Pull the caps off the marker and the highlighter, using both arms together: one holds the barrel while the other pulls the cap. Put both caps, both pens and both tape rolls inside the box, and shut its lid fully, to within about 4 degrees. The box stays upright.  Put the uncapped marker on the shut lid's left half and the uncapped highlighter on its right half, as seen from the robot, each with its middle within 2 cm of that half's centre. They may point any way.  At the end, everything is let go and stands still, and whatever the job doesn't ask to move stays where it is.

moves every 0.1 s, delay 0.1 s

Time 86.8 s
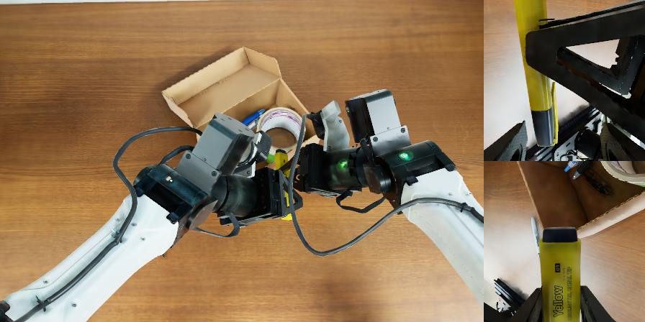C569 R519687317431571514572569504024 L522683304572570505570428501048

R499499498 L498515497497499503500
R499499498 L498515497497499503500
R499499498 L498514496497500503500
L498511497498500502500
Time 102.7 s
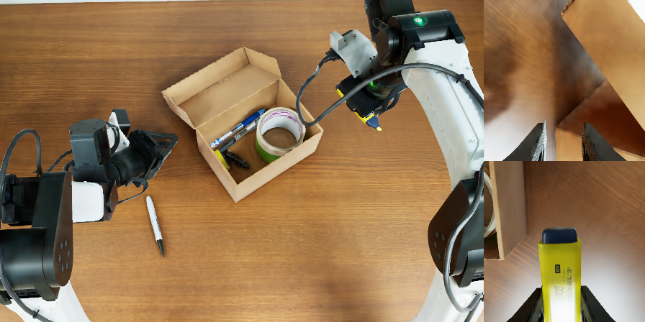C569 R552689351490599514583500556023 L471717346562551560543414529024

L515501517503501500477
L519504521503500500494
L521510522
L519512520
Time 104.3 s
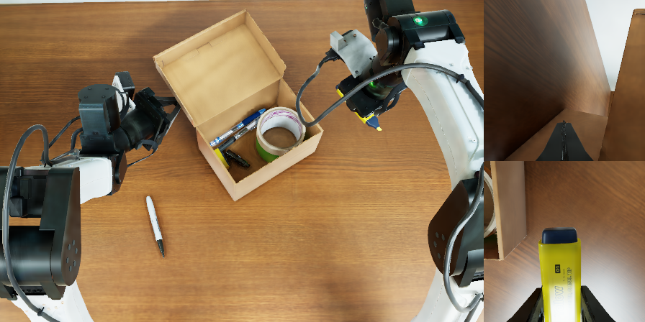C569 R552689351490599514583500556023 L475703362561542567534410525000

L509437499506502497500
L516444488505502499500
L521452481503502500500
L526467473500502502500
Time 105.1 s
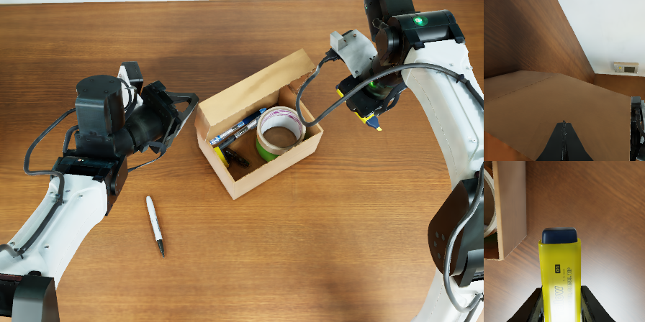C569 R552689351490599514583500556023 L485678348564543564536410524000

L516503480496497508500
L516506482496497510500
L516514480494496513500
L515514483494497511500
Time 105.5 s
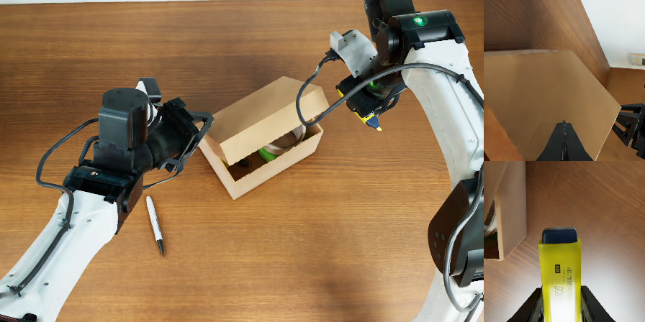C569 R552689351490599514583500556023 L492680339561553559544416530000

L516514487496496512500
L518519487494496514500
L515516491496496512500
L515514500496497511500
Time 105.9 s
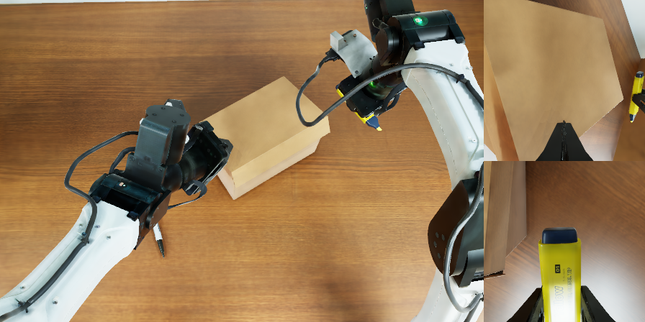C569 R552689351490599514583500556023 L499686330554565553555425536000

L516515506495497512500
L515514507496498509500
L511516508498498507500
L506517507498498506500
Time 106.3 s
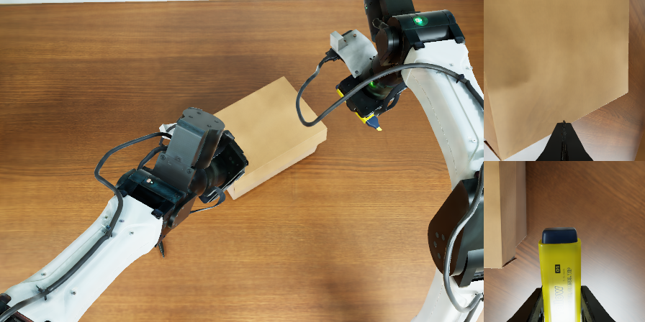C569 R552689351490599514583500556023 L504690328547573549562433540000

L507518506497499505500
L506513507499499504500
L504510507499499503500
L503509507
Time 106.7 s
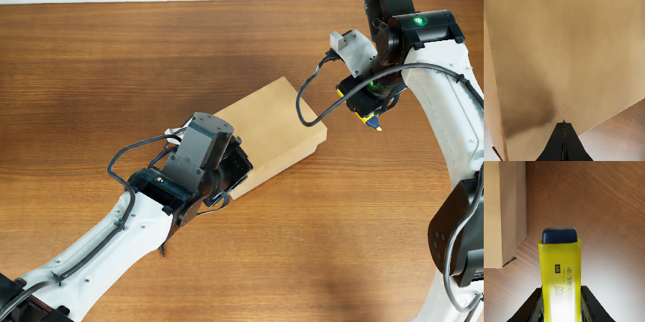C569 R552689351490599514583500556023 L504695327544577546565437543000

L502511507
L502512506500499502500
L500515504499498503500
L499519502498498503500
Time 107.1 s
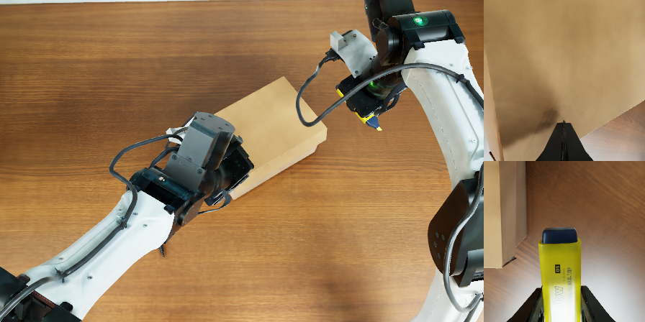C569 R552689351490599514583500556023 L505696328545576547565437542000

L498519502498498503500
L499517501498499503500
L499514502498499503500
L499513502499499503500
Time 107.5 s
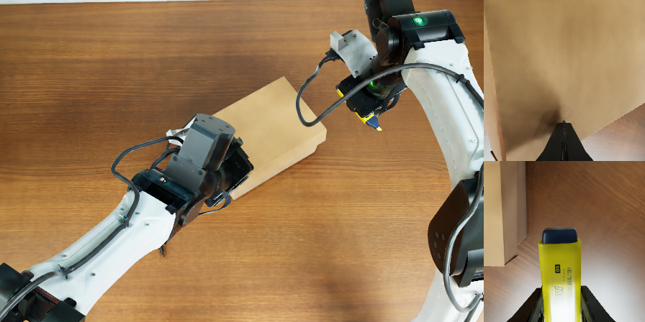C569 R552689351490599514583500556023 L505697328544577546565437543000

L499513502499499503500
L499513502499499503500
L499511501498499503500
L500506501
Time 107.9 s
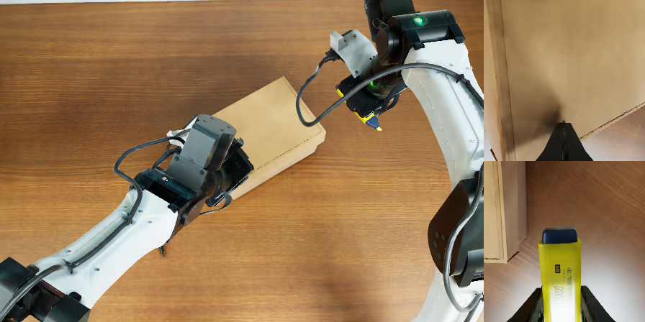C569 R552689351490599514583500556023 L504699328543578546565438544000

L500504501
L500504501
R491497502 L499489504500499501531
R481494504502500500490 L497475507501499501531
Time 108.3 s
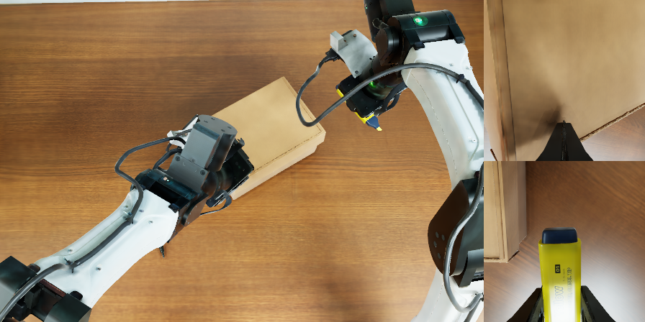C569 R552689351490599514583500556023 L505699328543578547565438543006

R477492505 L495469508501499501519
R470489507503501501490 L484469499499501505500
R466488508503502501490 L475463494499504509500
R469490507503503501490 L475460498503505508500
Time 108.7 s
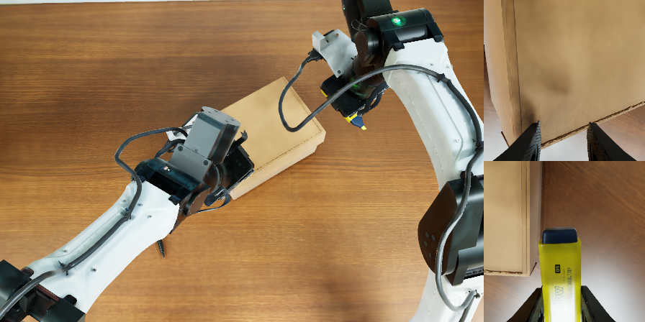C569 R544689352490599514582500558023 L502697325537584539570447548030

R468492506502504501490 L475467499505506508500
R467491506502505501490 L471481493502507510500
R468491507502504501490 L470490490500507511500
R469493506502504501490 L470494490501508511500
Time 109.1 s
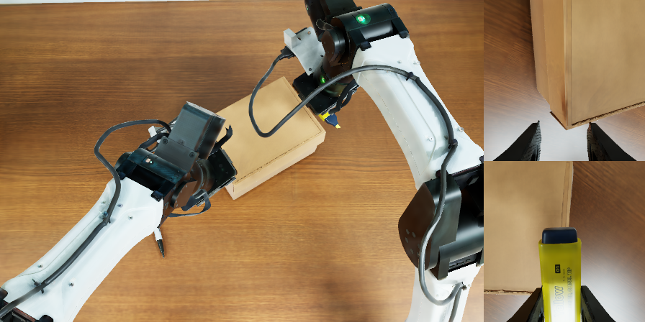C569 R533688352490599514582500557023 L493694321528591532578460547030

R472495506502504501490 L469499488501508511500
R472496507502504501490 L465505484499508512500
R479505504501504500490 L463512480497508514500
R487513501500503500490 L463513480496508514500
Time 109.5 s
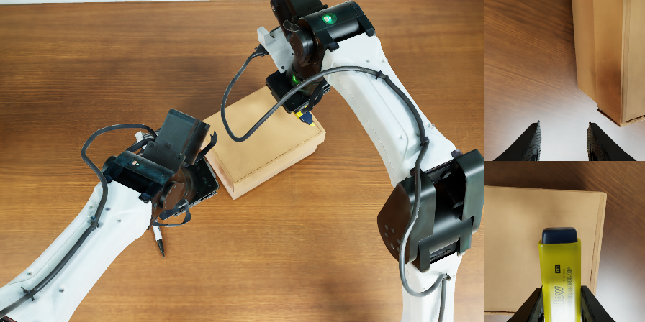C569 R523689352490599513583501556023 L484698315518595525586472543030

R494517499499503499490 L465511482497507513500
R498517499498503499490 L473505488499506509500
R498515499 L477503490500505508500
R498513500 L479501491500505507500
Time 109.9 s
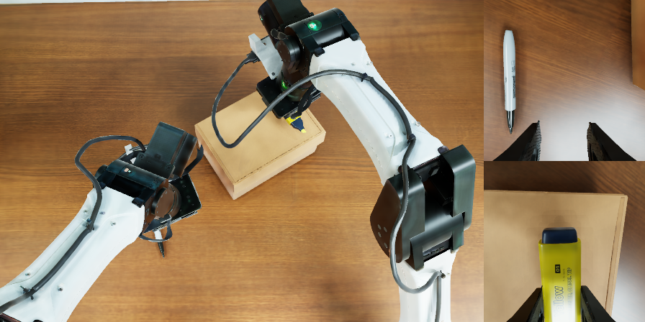C569 R521693352491599512584501554023 L475704310507598519591486538030

R499512500 L479501491500504507500
R499511500 L481500493500503506500
R499508501 L484498494500503505500
R499506501 L486497495500502504500
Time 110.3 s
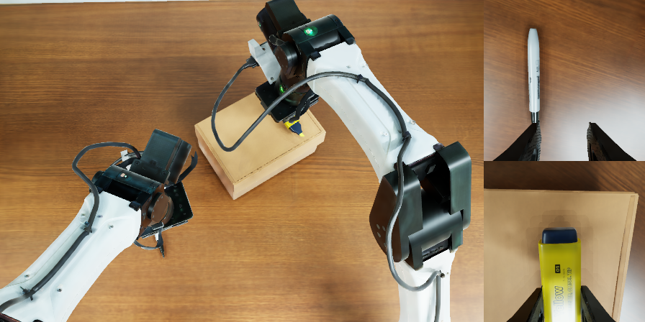C569 R521697352491599511584502554023 L470707307501599516594494535030

R499505501 L489496496
R500505502 L489496496501502503500
R500506504502501500490 L488496496501502503500
R501508505 L487496496501503504500
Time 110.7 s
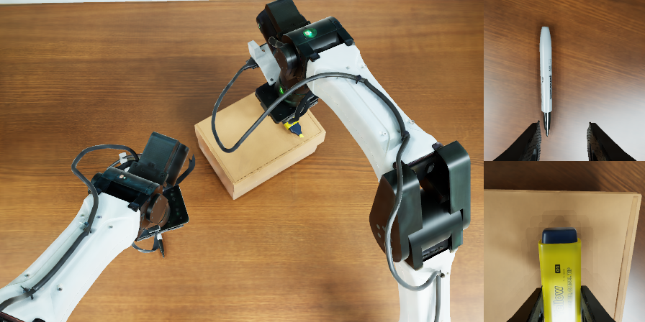C569 R520698352491599512584502554023 L468708306497599515594498533030

R502507504 L488496497501502503500
R502504503 L491495498502502502500
R502503503 L493494499
R502503503 L494493499
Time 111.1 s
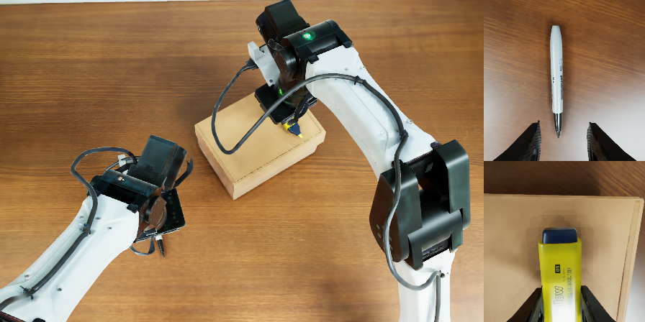C569 R520699352491599512584501554023 L466709305495599514595501531030

R502502503 L495493499
R502502503 L495493499
R502502502 L497494500
R501501502 L498497499
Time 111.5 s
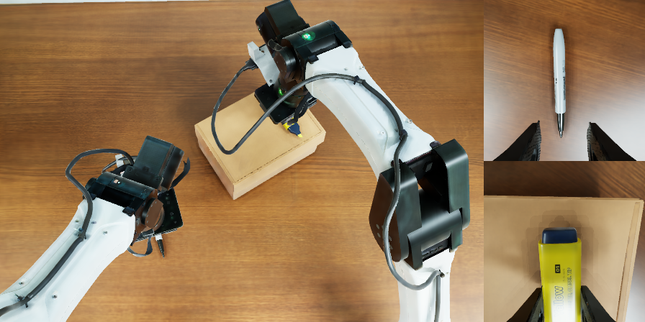C569 R520700353491599513584501554023 L465707305495599516595500530030

hold
hold
hold
hold
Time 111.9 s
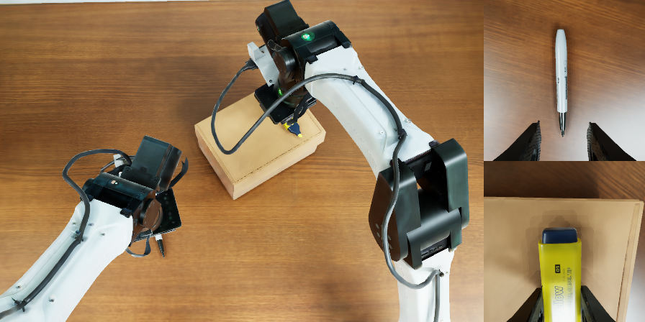C569 R520700353491599513584501553023 L465707305494599516595500530030

hold
R499497501501500501525 L499507499499499500500
R499495502501500501525 L497514497498499500500
R499484503502500501521 L497519498
R498473504503500501500 L499520502
R506462506503501503500 L500520503
